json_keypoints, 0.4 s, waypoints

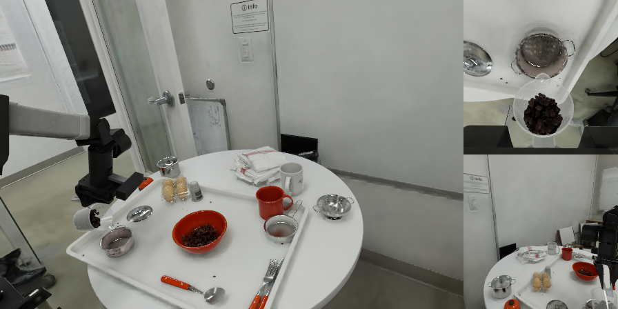R 348 227 187, -13 35 -93, -94 -34 1, 22. Camera 72 -517 592, 72 54 -44, 54 -83 -14
{"arm": {"points": [363.5, 184.9, 298.6, 367.3, 233.7, 187.0, 328.0, 219.4, 187.3]}}

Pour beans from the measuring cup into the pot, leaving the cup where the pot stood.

{"arm": {"points": [369.2, 171.1, 290.8, 360.5, 224.2, 183.1, 341.6, 217.7, 183.2]}}
